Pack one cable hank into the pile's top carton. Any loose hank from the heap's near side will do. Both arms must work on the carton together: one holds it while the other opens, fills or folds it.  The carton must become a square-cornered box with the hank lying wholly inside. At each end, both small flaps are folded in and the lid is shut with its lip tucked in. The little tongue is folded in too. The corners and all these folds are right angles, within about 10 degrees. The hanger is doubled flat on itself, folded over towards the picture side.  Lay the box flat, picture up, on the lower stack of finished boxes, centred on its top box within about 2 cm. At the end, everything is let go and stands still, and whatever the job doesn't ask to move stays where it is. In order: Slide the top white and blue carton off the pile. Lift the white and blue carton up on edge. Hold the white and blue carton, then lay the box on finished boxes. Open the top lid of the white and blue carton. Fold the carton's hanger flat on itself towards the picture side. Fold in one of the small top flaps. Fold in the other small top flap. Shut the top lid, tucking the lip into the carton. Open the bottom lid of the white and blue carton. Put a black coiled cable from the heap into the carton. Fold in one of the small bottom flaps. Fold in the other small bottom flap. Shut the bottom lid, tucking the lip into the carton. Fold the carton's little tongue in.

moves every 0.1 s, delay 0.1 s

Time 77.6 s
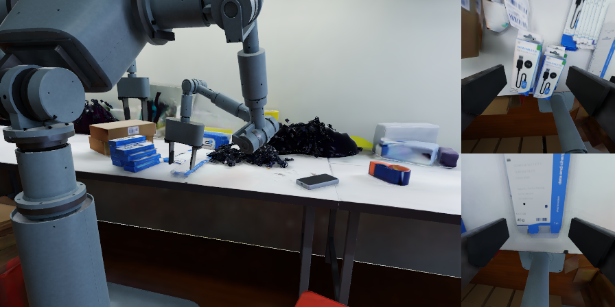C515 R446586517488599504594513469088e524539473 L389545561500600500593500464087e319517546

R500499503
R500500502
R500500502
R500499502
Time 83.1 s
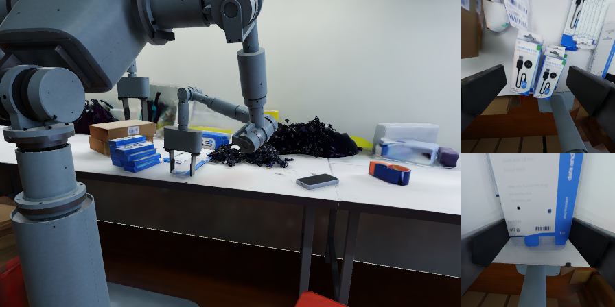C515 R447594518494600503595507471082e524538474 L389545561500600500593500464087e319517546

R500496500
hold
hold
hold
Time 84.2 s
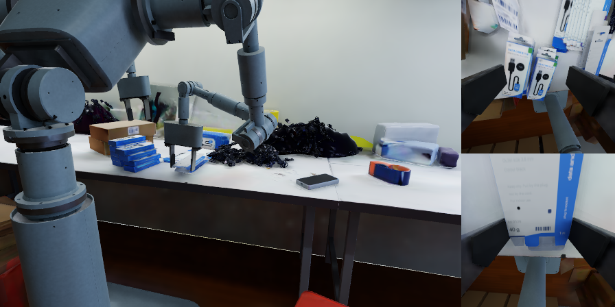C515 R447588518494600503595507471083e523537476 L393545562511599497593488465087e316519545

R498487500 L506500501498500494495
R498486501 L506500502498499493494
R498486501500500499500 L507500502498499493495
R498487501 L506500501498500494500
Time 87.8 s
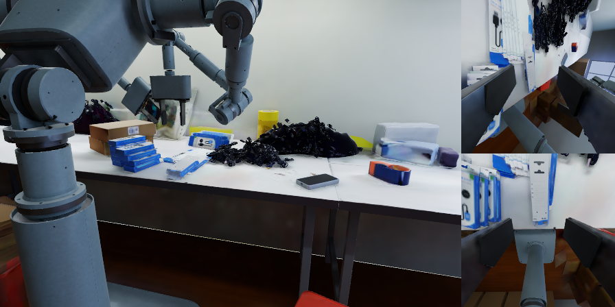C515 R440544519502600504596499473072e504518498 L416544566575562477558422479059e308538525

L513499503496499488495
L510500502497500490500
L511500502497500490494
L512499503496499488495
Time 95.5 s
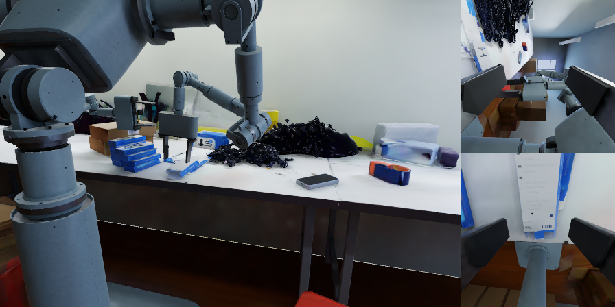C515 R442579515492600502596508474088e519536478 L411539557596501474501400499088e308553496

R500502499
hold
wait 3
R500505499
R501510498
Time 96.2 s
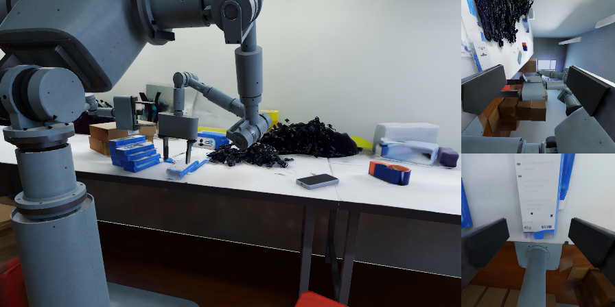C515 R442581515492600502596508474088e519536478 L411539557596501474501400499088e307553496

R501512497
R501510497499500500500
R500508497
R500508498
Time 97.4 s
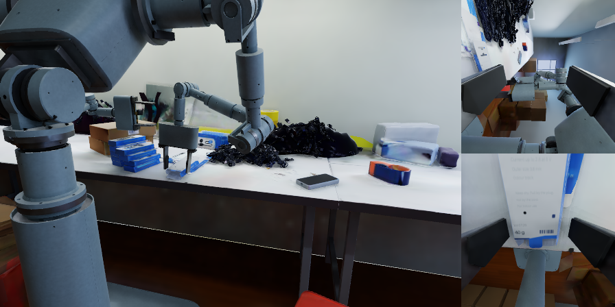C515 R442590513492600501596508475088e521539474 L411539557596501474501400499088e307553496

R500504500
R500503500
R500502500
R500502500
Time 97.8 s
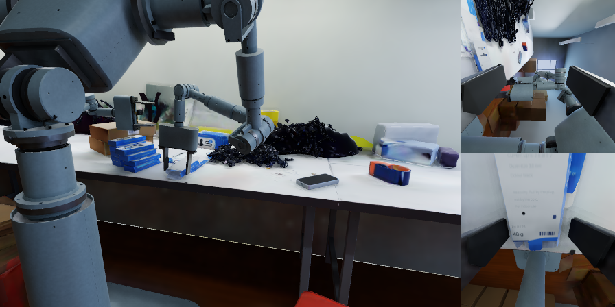C515 R442591513492600501596508475088e521539474 L411539557596501474501400499088e307553496

R500503500
R500503500
R500502500
R500502499
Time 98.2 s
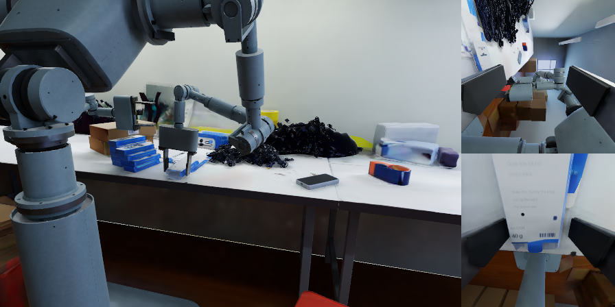C515 R442592513492600501596508475088e521539473 L411539557596501474501400499088e307553496

R500503499e498503495
R500503500
R499503500
R499502500
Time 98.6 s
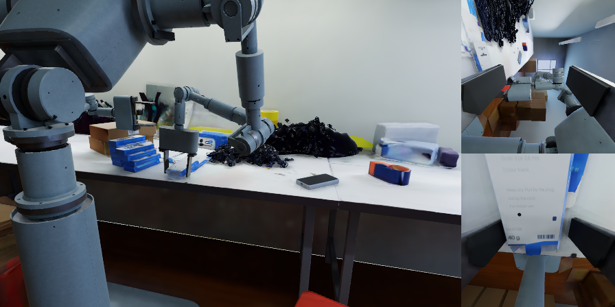C515 R443594513492600501596508475088e521540472 L411539557596501474501400499088e307553496

R500502500
hold
R500501500500500500495
R500500499500500500495
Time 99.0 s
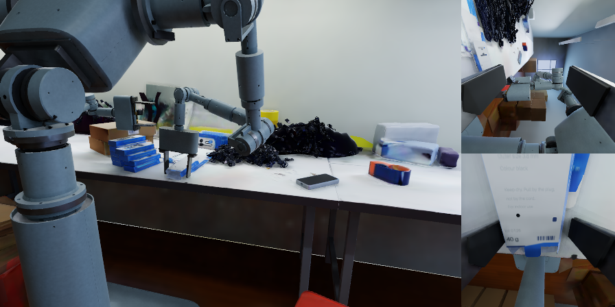C515 R443594513492600501596508475085e521540472 L411539557596501474501400499088e307553496

R500500500500500500491
R500500500500500500491
R500500500500500500491
R500500500500500500493
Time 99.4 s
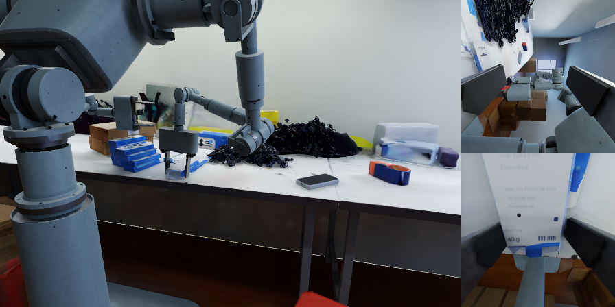C515 R443594513492600501596508475074e520540472 L411539557596501474501400499088e307553496

hold
hold
hold
hold
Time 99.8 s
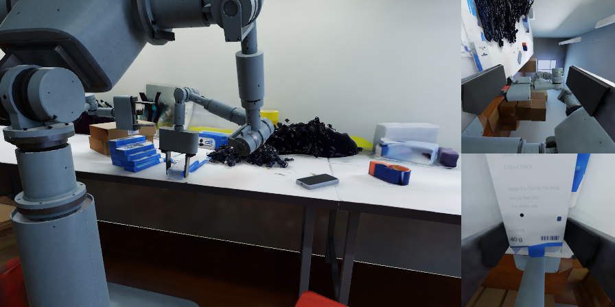C515 R443594513492600501596508475070e520540472 L411539557596501474501400499088e307553496

R500500500500500500495
R500500500500500500495
R500500500500500500491
R500500500500500500491
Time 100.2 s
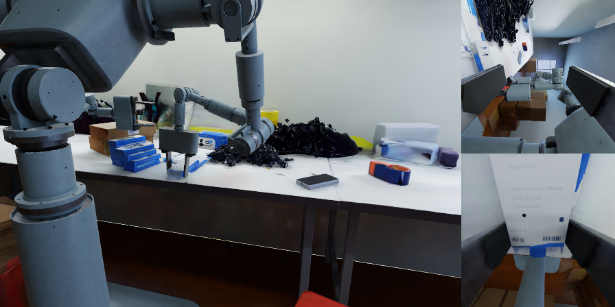C515 R443594513492600501596508475062e520540472 L411539557596501474501400499088e307553496

R500500500500500500491
R500500500500500500495
R500500500500500500495
R500500500500500500495
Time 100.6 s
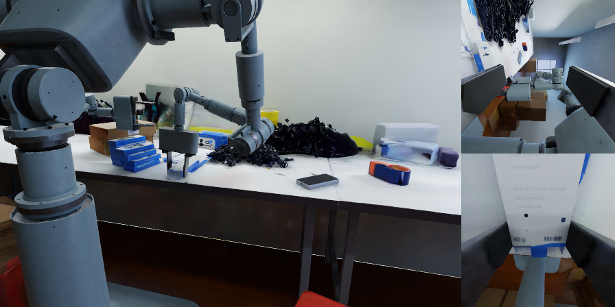C515 R443594513492600501596508475062e520540472 L411539557596501474501400499088e307553496

R500500500500500500505
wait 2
R500494500
R500488500
R499486501
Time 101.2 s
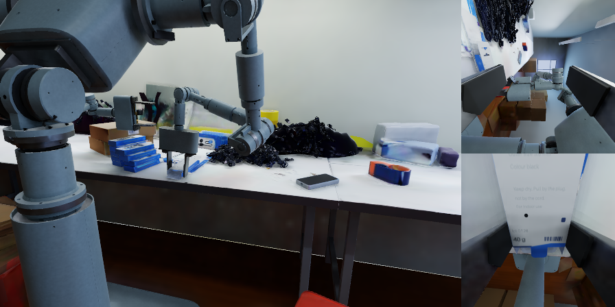C515 R443593513492600500597507475062e520540472 L411539557596501474501400499088e307553496

R499486501
R499492500
R499491501501500502500
R500487501501500503500
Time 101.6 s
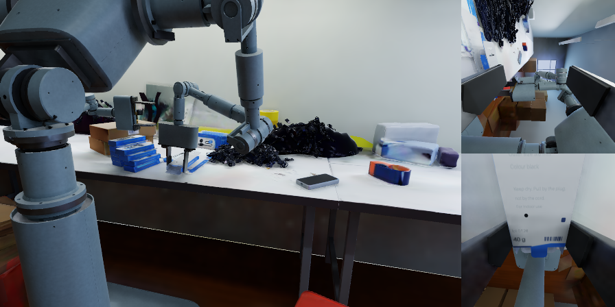C515 R442588513492600501596508475062e520539474 L411539557596501474501400499088e307553496

R500486501501500503500
R500489501
R499489502501500505500
R498487504502500509500
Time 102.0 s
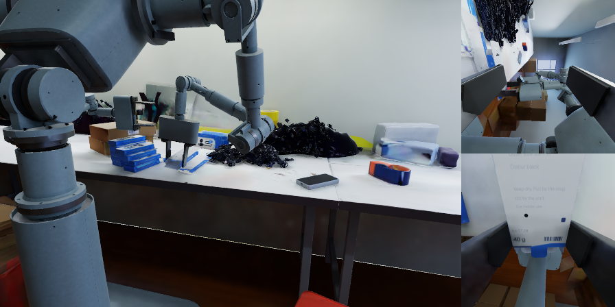C515 R441582514486599503596515475062e522539473 L411539557596501474501400499088e307553496

R500488503502501510500
R500488503502501511500
R499487504503500512500
R500490504503500510500
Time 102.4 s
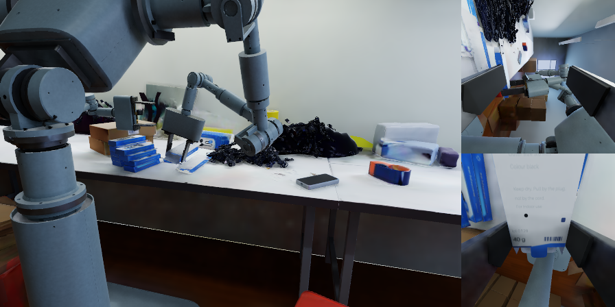C515 R441577515471596506592530476062e528540468 L411539557596501474501400499088e307553496

R500490503503500510500
R500488504503500512500
R500490503502501510500
R500490503502501510500
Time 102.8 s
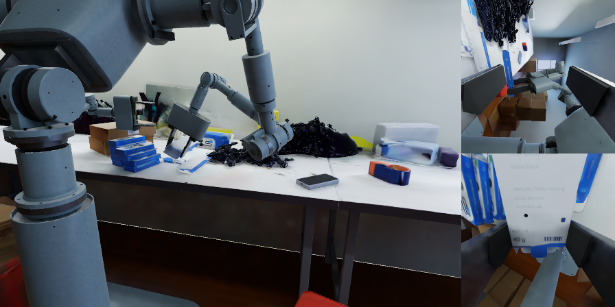C515 R440572517456589511586546477062e534542460 L411539557596501474501400499088e307553496

R499488504503500513500
R501490503502500511500
R501490503502500510500e515500483
R499488504503500512500e515500481
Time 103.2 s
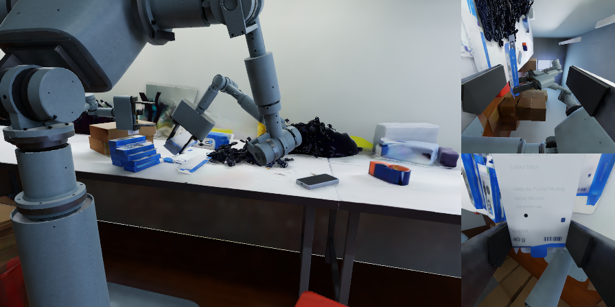C515 R440567519441579515577561480062e539544452 L411539557596501474501400499088e307553496

R501490503503501510500
R500491502502501510500
R499488503503500512500
R500490503502500510500
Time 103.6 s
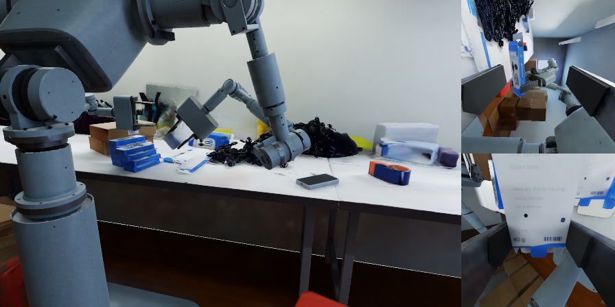C515 R439560521427565519563576484062e543545443 L411539557596501474501400499088e307553495

R500490503502500511500 L505500497
R499488504503500512500 L511500494
R499491503502501510500 L510500495
R499490504502501511500 L510500495
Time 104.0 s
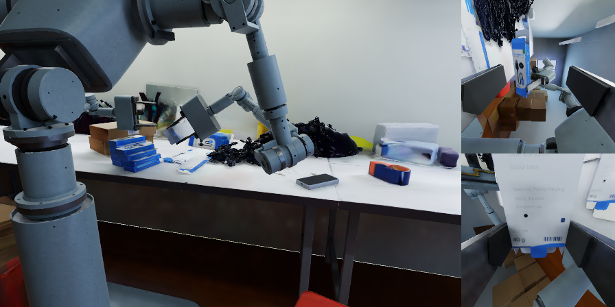C515 R438556522418553522551585487062e543547436 L413539556596501474501400499088e308553495

R499488504503500512500e499503485 L511500494
R500490503502500511500e499502488 L510500494
R500490503502500511500 L510500494
R499488504502500512500 L511500494
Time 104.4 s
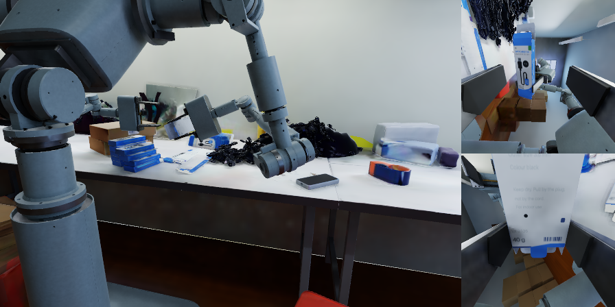C515 R438551524410537524536593491062e542548430 L417539553596501474501400499088e310554493

R499489504502501511500 L510500495
R499490504502501510500 L509500495
R498491503502500509500 L509500495
R499491503502500508500 L508500496
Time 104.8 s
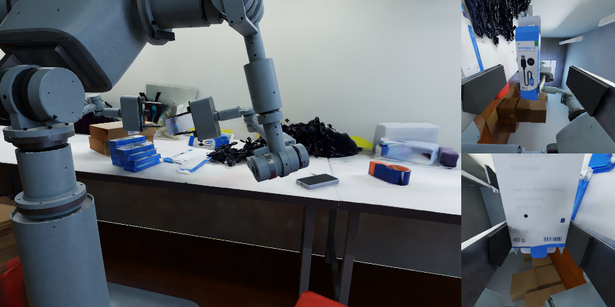C515 R438547525406522525521598495062e537551425 L421539551596501474501400499088e312554492

R499492503501500508500 L507500496
R499493502501500507500 L507500496
R499493502502500506500 L506500497
R499494502502500506500 L505500498
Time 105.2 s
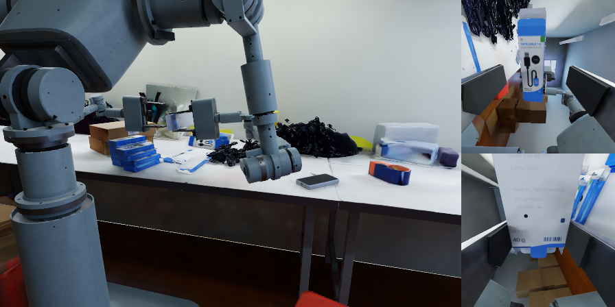C515 R437543527404510526509600498062e532553423 L424539550596501474501400499088e314554491

R500494502501500506500 L505500497
R500495502501501505500 L505500497
R499495502501501504500 L504500498
R499496501500500503500 L503500498
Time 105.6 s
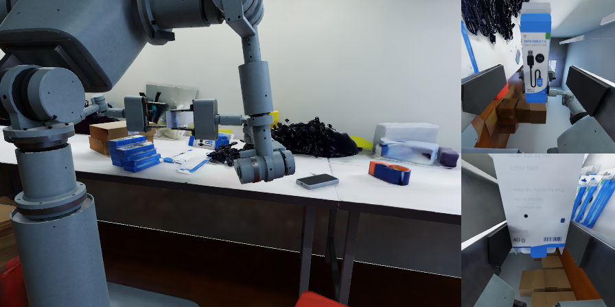C515 R437541527404503527503600500062e528554422 L426539549596501474501400499088e315555490

R500498501 L503500498
L503500499
L503500499
L503500499
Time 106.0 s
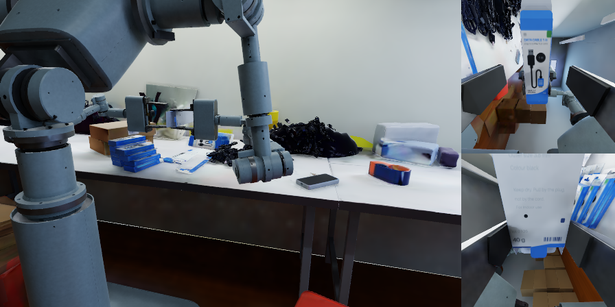C515 R437540528404501527501600499062e527554422 L427539548596501474501400499088e316555490

L502500498
L502500498
L502500499
L502500499
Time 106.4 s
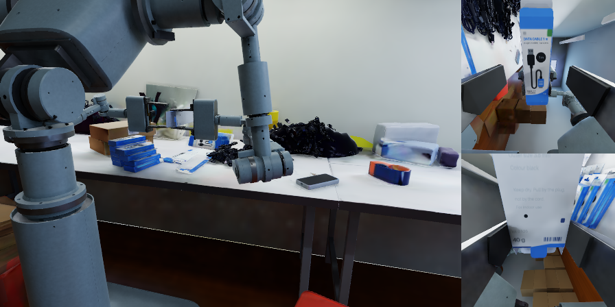C515 R437540528404501527501600499062e527554422 L428539547596501474501400499088e316555489

L502500499
L502500499
L502500499
L503500499
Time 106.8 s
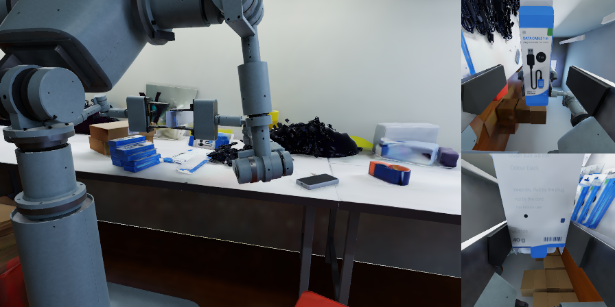C515 R437540528404501527501600499062e527554422 L429539547596501474501400499088e317555489

L503500499
L502500499
hold
hold
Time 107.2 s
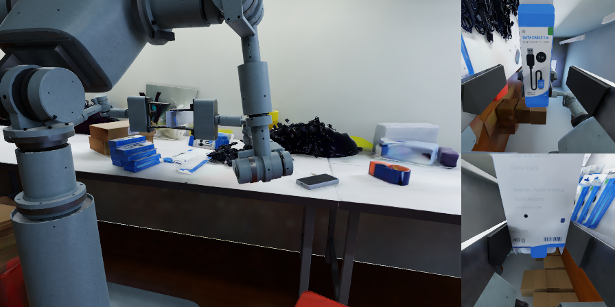C515 R437540528404501527501600499062e527554422 L430539547596501474501400499088e318555489

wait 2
L506500498
L511500496
L513500494
L512500494
L511500495
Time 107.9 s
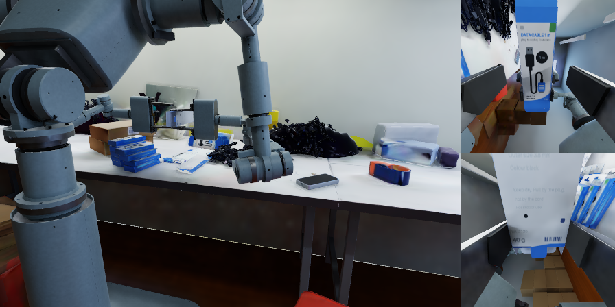C515 R437540528404501527501600499062e527554422 L435540545596501474501400499088e320555488

L508500497500501500500e500499504
L508500497e498499505
L508500497
L507501497
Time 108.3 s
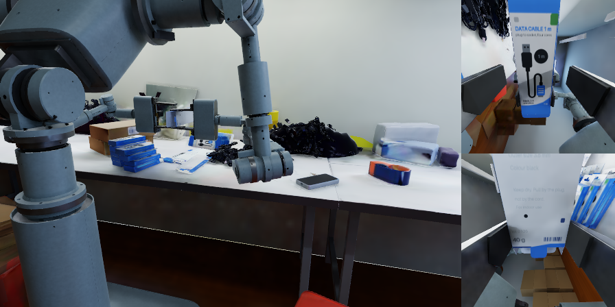C515 R437540528404501527501600499062e527554422 L438539543596501473500400499088e321555489

L507500497
L507500497
L506500498
L505500498e496499505
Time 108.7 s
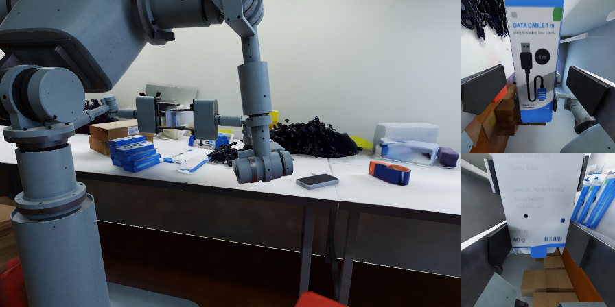C515 R437540528404501527501600499062e527554422 L441539542596501473501400499088e322555489

L504500498e495499506
L503501498
L503500499
L503500500
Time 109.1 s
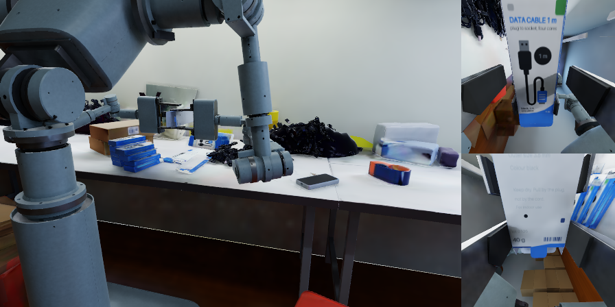C515 R437540528404501527501600499062e527554422 L443539541596501473501400499088e321554489

L503500500
L503500499
L503500499
L502500499e496499505
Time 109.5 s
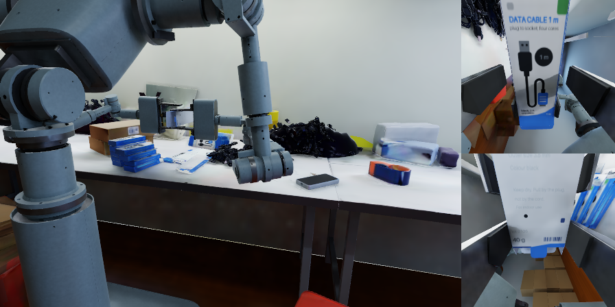C515 R437540528404501527501600499062e527554422 L444539541596501473501400499088e321554490

L502500499e495499506
L502501500
L502500500
L502500500
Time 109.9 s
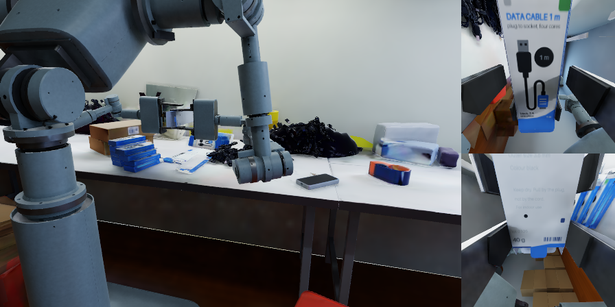C515 R437540528404501527501600499062e527554422 L445539541596501473501400499088e320554490

L502500499
L502500499
L503500499
L503500500
L502500500e497499505
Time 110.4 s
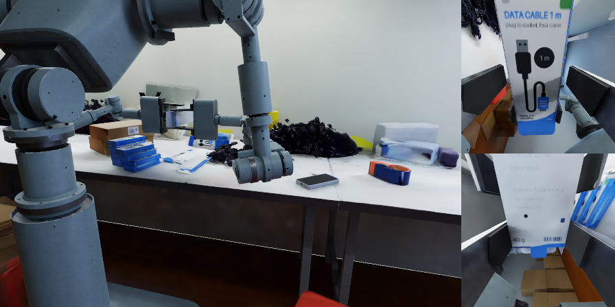C515 R437540528404501527501600499062e527554422 L446540540596501473501400499088e321554491

L501500500500500501480e496499505
L500501500500501501480
L500500500500500500493
hold
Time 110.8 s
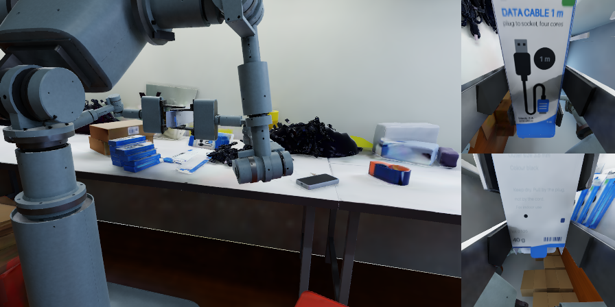C515 R437540528404501527501600499062e527554422 L447539540596501472501400500070e320554492

hold
hold
L500500500500500500479
L500500500500500500479
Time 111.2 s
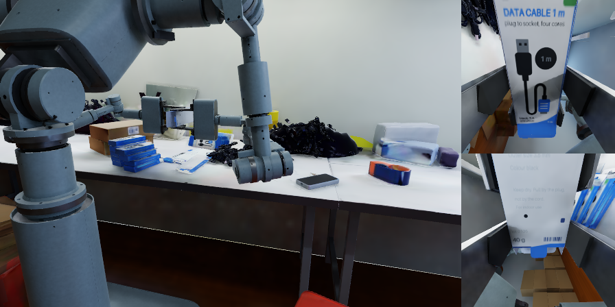C515 R437540528404501527501600500062e527554422 L447540540596502473501400499065e320554492

L500500500500500500486
L500500500500500500487
L500500500500500500487
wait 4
R500500500500500500514
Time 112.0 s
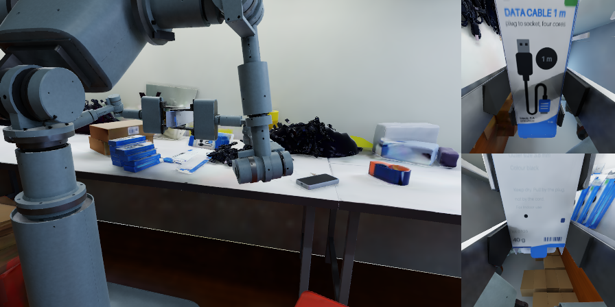C515 R437540528404501527501600500062e527554422 L447540540596502473501400499062e320554492

R500500500500500500507
hold
hold
hold
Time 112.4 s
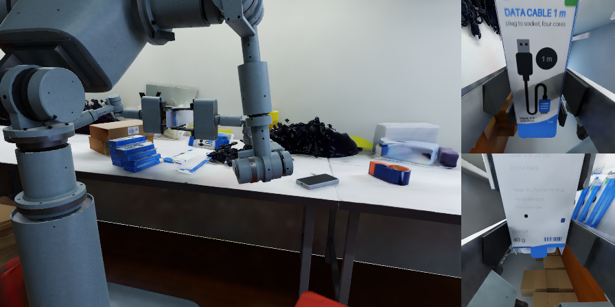C515 R437540528404501527501600500069e527554422 L447540540596502473501400499062e320554492

hold
hold
R500500500500500500519
R500500500500500500519
R500500500500500500505
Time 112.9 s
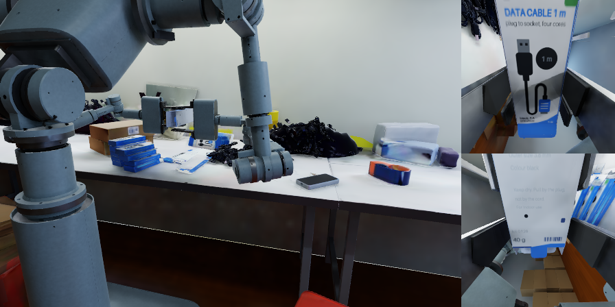C515 R437540528404501527501600500085e527554422 L447540540596502473501400499062e320554492

hold
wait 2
R506500498
R512500497
R514500497
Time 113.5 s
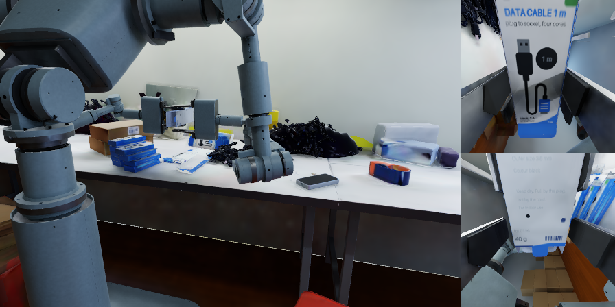C515 R439540527404500527500600499088e528554422 L447540540596502473501400499062e320554492

R514500497
R513500497
R514501497
R512501497
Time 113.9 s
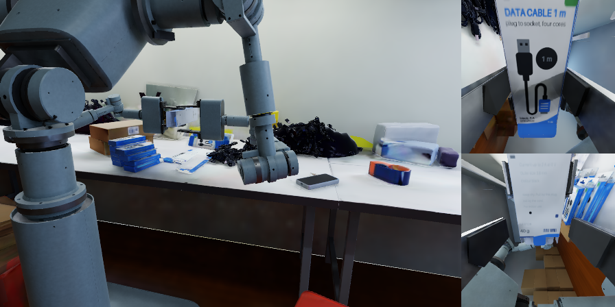C515 R444540526404500527500600499088e531553420 L447540540596502473501400499062e320554492

R512500498500500500495 L499501500503502501490
R514499500500500500495 L498502500505504503490
R515500500500500500492 L498500501505504503490
R514500500500500500493 L498500501505504503490
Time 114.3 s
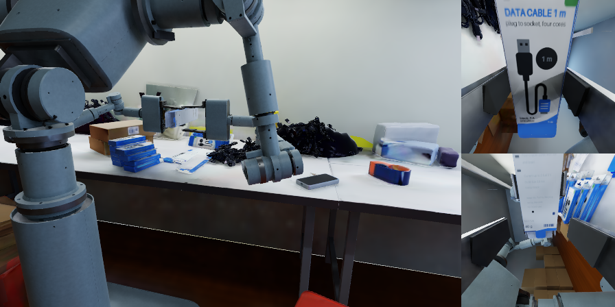C515 R450540525404500526500600499082e533552418 L446540540595505470503400495062e320553495

R513499500 L498501501505504503490
R513499502500500500491 L498502502506504503490
R513498504501500500495 L497502501506505504490
R513498505500500500491 L497501501507506504490
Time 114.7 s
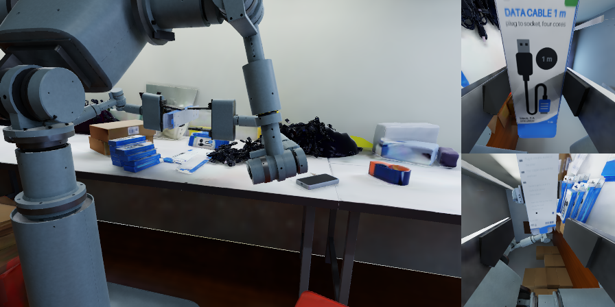C515 R455539525404500526500600500071e536551418 L445540540593512464507401487062e320551501

R510498504500500500495 L498501502506504503490
R510498504500500500491 L498501502505504503490
R512498505500500500495 L497501501506505504490
R514498505500501500491 L497501502507506504490
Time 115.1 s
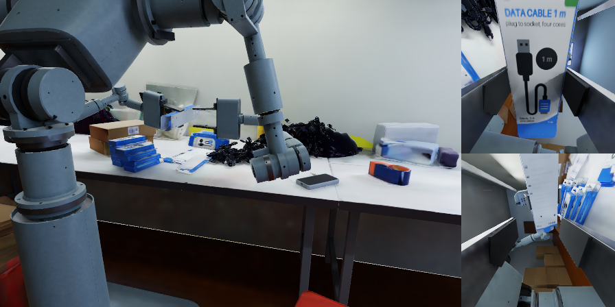C515 R461538527403500526500600500059e538550420 L444541541588521458512404476062e320548509

R511498504500501500491 L498501501506505503490
R510498504500500500491 L498501502507505504490
R512498506500500500491 L496503501509507505490
R510498505500500499491 L497502502508506504490
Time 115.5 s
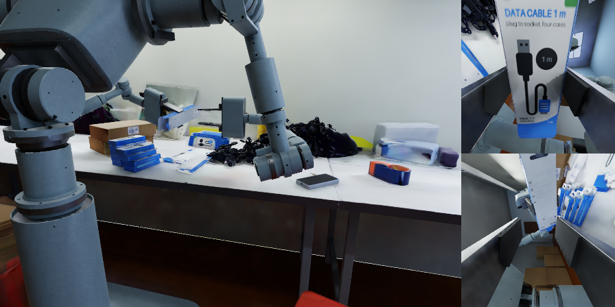C515 R466537529404499527499600499044e540549421 L443542541582531453515408464062e321544516

R501498504500500499491 L497502502509507505490
R495499504500500500491 L495503502511509507490
R491500504500500500491 L495502503512510507490
R488500503500500500491 L495502503512510507490
